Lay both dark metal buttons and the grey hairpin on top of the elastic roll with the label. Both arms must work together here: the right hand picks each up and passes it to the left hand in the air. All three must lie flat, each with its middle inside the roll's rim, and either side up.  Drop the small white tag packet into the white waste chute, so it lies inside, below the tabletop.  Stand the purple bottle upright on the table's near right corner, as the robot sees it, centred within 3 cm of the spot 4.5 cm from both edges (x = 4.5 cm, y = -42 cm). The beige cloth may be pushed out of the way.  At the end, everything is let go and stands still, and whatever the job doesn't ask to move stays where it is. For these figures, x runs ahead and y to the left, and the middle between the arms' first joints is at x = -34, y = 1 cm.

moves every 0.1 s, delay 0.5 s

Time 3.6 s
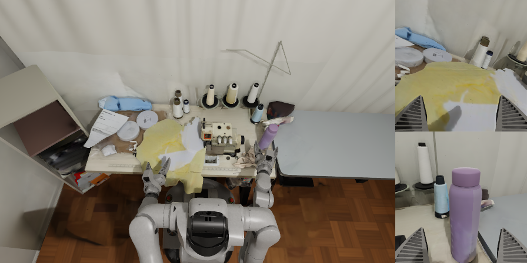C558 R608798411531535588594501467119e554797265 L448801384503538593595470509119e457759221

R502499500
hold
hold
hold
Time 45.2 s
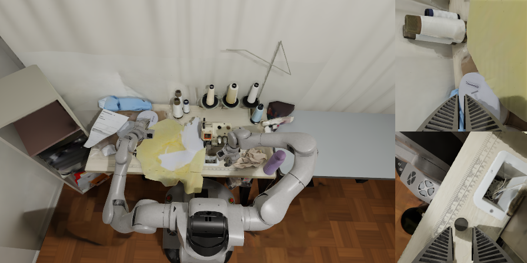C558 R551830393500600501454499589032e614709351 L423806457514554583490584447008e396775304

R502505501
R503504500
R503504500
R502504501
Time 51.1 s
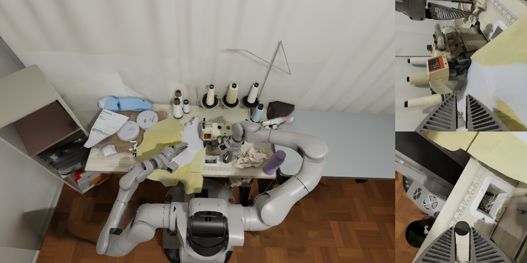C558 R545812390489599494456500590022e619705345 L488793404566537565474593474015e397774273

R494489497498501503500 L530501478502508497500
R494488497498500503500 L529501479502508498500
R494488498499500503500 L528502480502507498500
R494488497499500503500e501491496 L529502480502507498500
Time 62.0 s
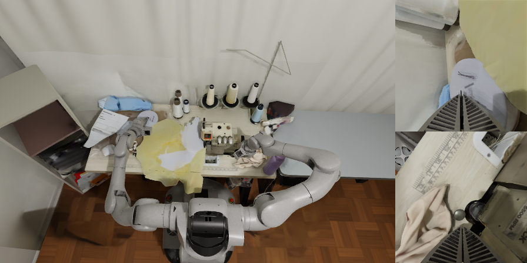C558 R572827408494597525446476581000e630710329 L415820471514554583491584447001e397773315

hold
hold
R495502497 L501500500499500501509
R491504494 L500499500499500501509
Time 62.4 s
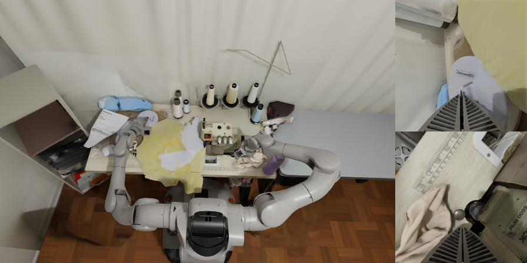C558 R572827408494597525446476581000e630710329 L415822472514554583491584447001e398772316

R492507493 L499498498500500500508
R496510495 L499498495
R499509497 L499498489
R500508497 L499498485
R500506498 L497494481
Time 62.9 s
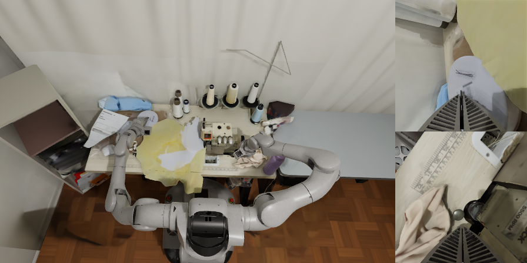C558 R571828408495596526446475581000e630710330 L415822472514555583490584446006e398772316

R500505498 L497489479
R500503499 L498485481
L499486485
L499488489
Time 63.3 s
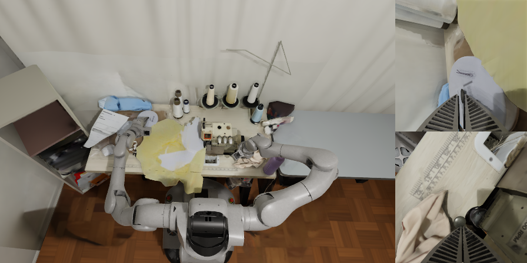C558 R570831407495597526446476581000e629711331 L414820470514554583490584447008e397772313

R500501499 L499490491
L499491493
L500493494
R500501500 L500494495
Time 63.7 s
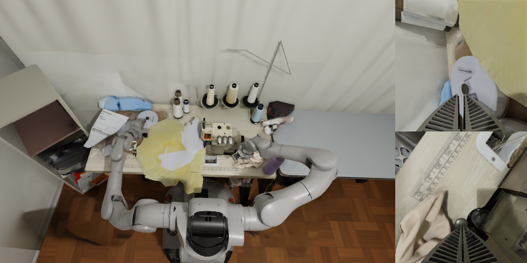C558 R570832407495597525446476581000e629712331 L413814463514554583490584447008e395772308

L500495495
L499495495
L499496496
R500501499 L500498497
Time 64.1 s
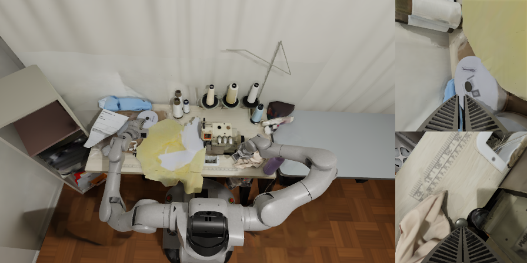C558 R570832407494597525446476581000e629712331 L413811461514554583490584447008e394771305

R500502499 L500499498
R500502499
R500502499
R500503499
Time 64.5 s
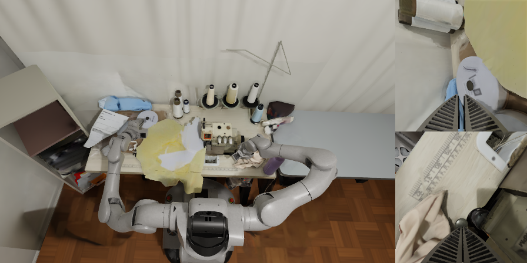C558 R570832407495597525446476581000e629712331 L412808460514554583490584447008e393771304

R500503499
R501503498
R501503498
R501503498
R501503498
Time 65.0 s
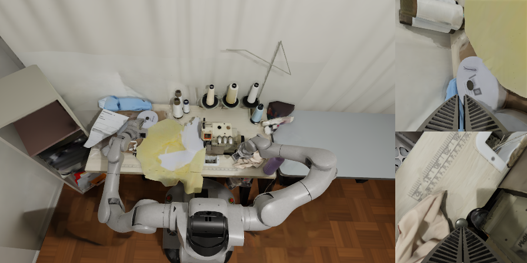C558 R569832408494596526446475581000e629712331 L412808459514554583490584447008e393771304

R502503497
R502503497
R501503497
R501503497
R502503497
R502503497
R502503497
R502503497
R501503497
R500503495
R499502493
R496502489
R494502486
R494502486
R493502488
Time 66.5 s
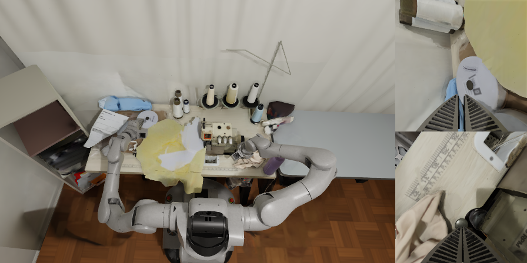C558 R569832408494596526446475580000e629712332 L412808459514554583490584447008e393770304

R492502489
R491502489
R490503488
R490503488
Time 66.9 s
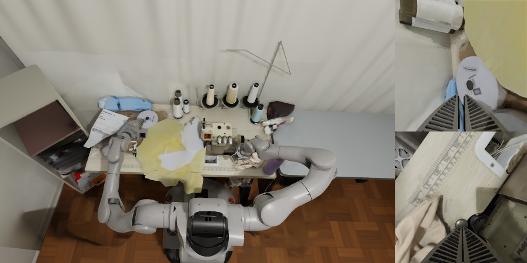C558 R567832405494596526446475580000e629712332 L412808459514554583490584447008e393770304

R489503488
R489502488
R490502488
R490502488
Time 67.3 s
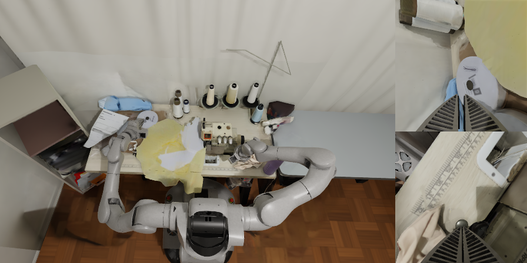C558 R564832403495596527446475580000e628712333 L412808459514554583490584447008e393770304

R490502489
R490503489
R490503489
R490502489
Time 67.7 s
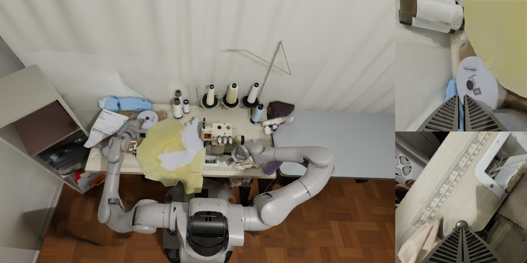C558 R560832400495596527446475580000e627712335 L412808459514554583490584447008e393770304

R490502488
R490502489
R494502492
R498499494e501504499
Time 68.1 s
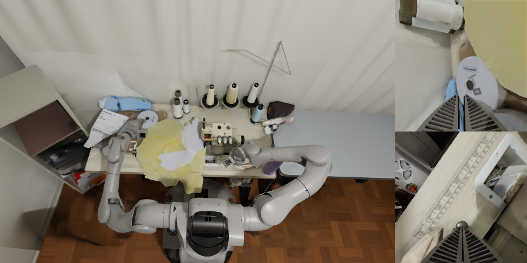C558 R555832398495596527446475580000e626712338 L412808459514554583490584447008e393770304

R500495496e503502497
R502494498493503498531
R502492501486505497531
R501493501482506496519
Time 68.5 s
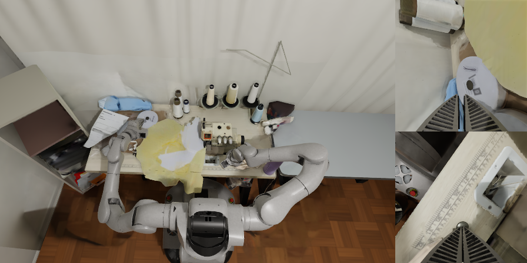C558 R552832395495596526446475580000e624712340 L412808459514554583490584447008e393770304

R501495500482507496500
R500498500490504498500
R499501500497500499500
hold
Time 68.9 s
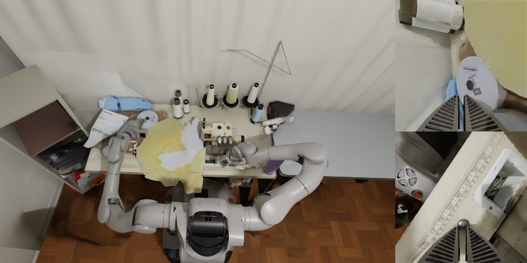C558 R552830394497598519448482584019e623712342 L412808459514554583490584447008e393770304

hold
hold
hold
hold
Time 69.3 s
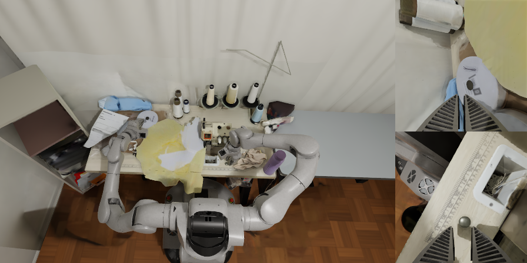C558 R553829394501600501454500589029e616711349 L412808459514554583490584447008e393770304

hold
hold
hold
R499500501500497501500
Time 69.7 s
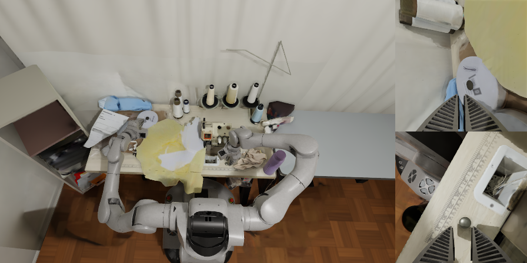C558 R553829394501600501454500589029e616711349 L412808459514554583490584447008e393770304

R499500501500493501500
R499500502500488500500
R499499503500485500500
R498499504501483500500
R498499505501483500500
R499499504501483500500
R500499503500483500500
R500499502500484500500
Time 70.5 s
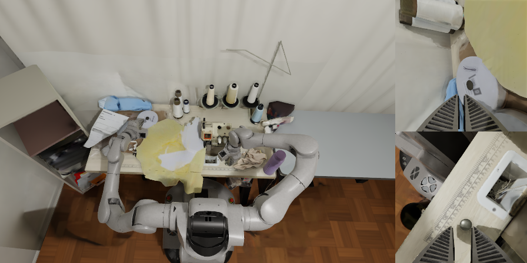C558 R552829393501600499442501581029e616711349 L412808459514554583490584447008e393770304

R500500502500484500500
R500504500500490499500
R501507499500496499500
R501507499
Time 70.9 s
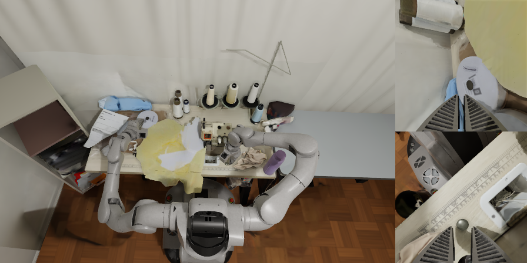C558 R551829395500600501426499568029e616710349 L412808459514554583490584447008e393770304

R502506500
R502506500e497497502
R501505499e497496502
R500502500
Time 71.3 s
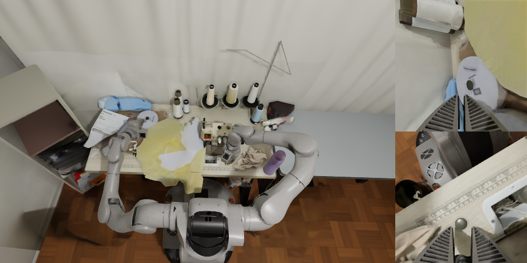C558 R551830396500600501416499554029e615710350 L412808459514554583490584447008e393770304

R500502500
R501502499
R501502499
R501503498
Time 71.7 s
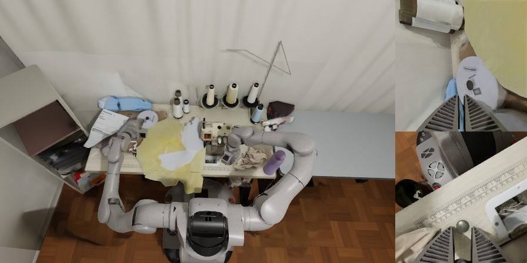C558 R551832396501600501416500554029e615710350 L412808459514554583490584447008e393770304

R501503498
R501503499
R501502499
R501502499
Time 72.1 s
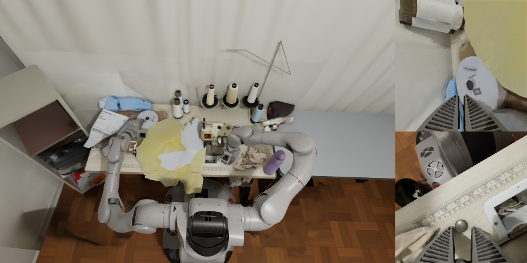C558 R551833396500600502416500554029e614710351 L412808459514554583490584447008e393770304

R501501499499500500495
R501501499499500500495
R501501499500500500495
R500501498500500500495
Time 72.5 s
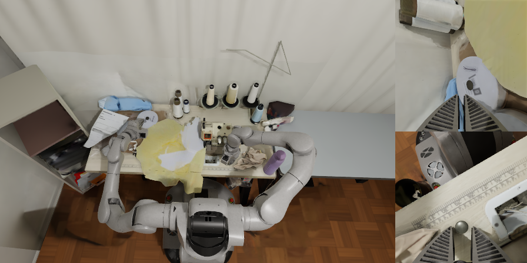C558 R551833396500600501416500554029e614710351 L412808459514554583490584447008e393770304

R500501498500500500495
R501500498499500500495
R501499499500500500495
R501499500500500500495
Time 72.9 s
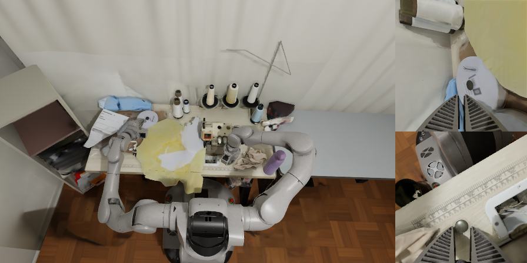C558 R551833396500600501416500554025e614710351 L412808459514554583490584447008e393770304

R501500499500500500495
R502500501500500500508
R502499501
R502499501
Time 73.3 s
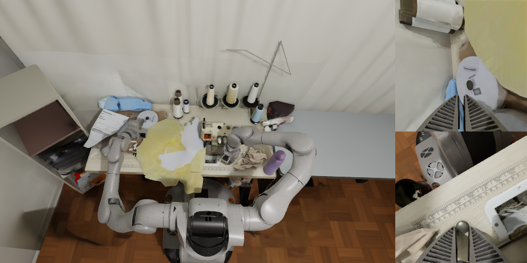C558 R551833396500600501416500554018e614710351 L412808459514554583490584447008e393770304

hold
hold
hold
hold
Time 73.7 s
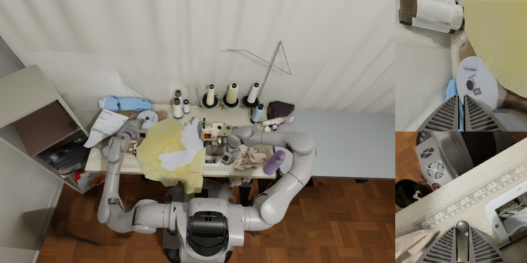C558 R551833396500600501416500554018e614710351 L412808459514554583490584447008e393770304

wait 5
R500498500 L506499496500501500509
R500496500 L513497491501503500509
R500493499 L522496485501505499505
R499490499 L529497481502506499500
R498489499 L532496480502507499500
R498489498 L533497479501508499500
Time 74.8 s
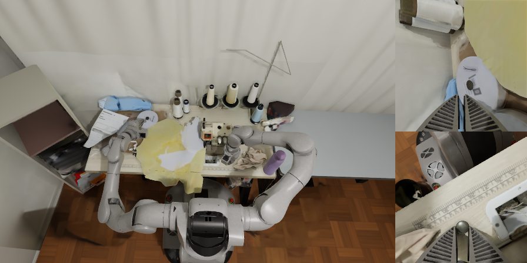C558 R551833396500600501416500554018e614710351 L413808459514554583490584447011e393771303

R497488498 L532496479502507499500
R496488498 L532496479502507499500
R495489498 L532496478502507499500
R495489498499501501500e497490500 L531495479502507499500
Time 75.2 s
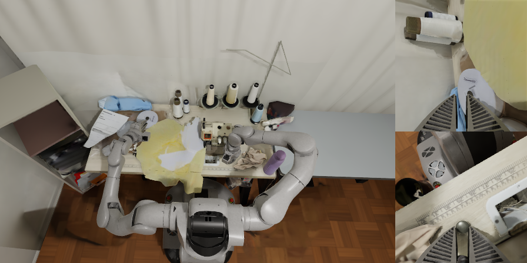C558 R552830396501600501415500553018e615709350 L422805452521552583487585450015e393771298

R495489497498504501500e498490499 L532496479501507498500
R496490499499505502500 L532495479501507499500
R496491498499505502500 L531495479502507499500
R495490498498506502500 L531495479502508499500
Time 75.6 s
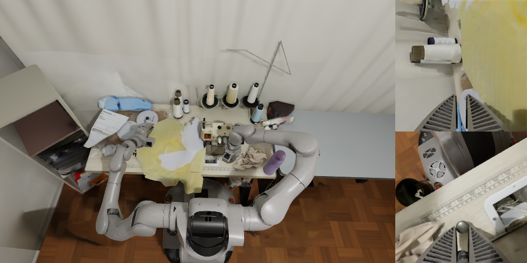C558 R552827396501600501415500553018e615707349 L432803445528550582484587453015e393772292

R494490497498506502500 L531495479502508499500
R495491498499506502500 L531494479502507499500
R494490497498506502500e499490498 L532494479502507498500
R494490497498506502500e498489498 L531494479502507498500
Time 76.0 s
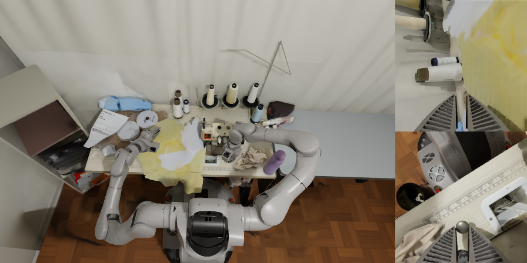C558 R551823395499600499418499558018e615704348 L445800435537547580480588457015e394772286

R495490499499505502500 L530494479502507499500
R495491498499505502500 L531494479502507499500
R495492497498506502500 L531495479502507499500
R495491497498506502500 L531495479502507499500
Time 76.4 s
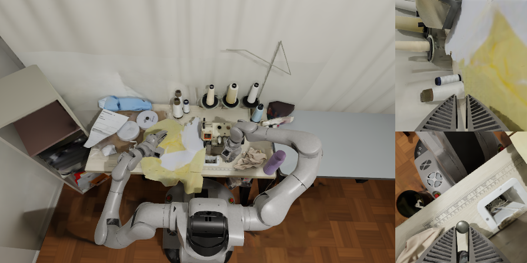C558 R549819393496600496423499564018e616703347 L457798427546545577478589461015e394772281

R495490497498506502500 L531496478502507499500
R495490497498506502500 L532497478502507499500
R494491497499506502500e499491497 L531498478502507498500
R494491497499506502500e499490497 L531498479502507498500
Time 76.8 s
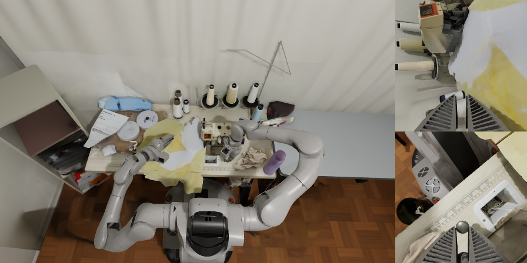C558 R547816392493600495428499569018e616701347 L468795419553542573475591466015e395772278

R495490497499505502500 L531499479502508498500
R495491497498505502500 L531499479502508498500
R495491496498506502500 L530500478502508498500
R495491497498506502500 L530500478502508498500
